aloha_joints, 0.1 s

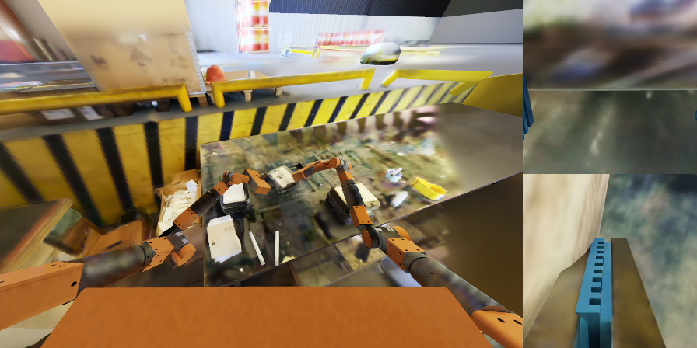R joints 145 -84 -97 -50 35 70 -38, 733 -199 90, 55 41 -73, 61 -79 1, 0. L joints -125 -100 128 -66 -36 51 27, 664 -42 80, 40 -70 -59, -87 -49 0, 64. Torso joints 137. Base. Camera 59 -1 704, 74 1 -67, 0 -100 -2
[-2.187, -1.749, 2.235, -1.159, -0.627, 0.884, 0.469, 0.73, 2.539, -1.464, -1.688, -0.873, 0.606, 1.218, -0.659, 0.00, 0.137, 0.000, 0.000, 0.000]

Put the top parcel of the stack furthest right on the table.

[-2.186, -1.775, 2.238, -1.120, -0.602, 0.851, 0.459, 0.73, 2.548, -1.451, -1.680, -0.832, 0.630, 1.203, -0.704, 0.00, 0.137, 0.000, 0.000, 0.000]
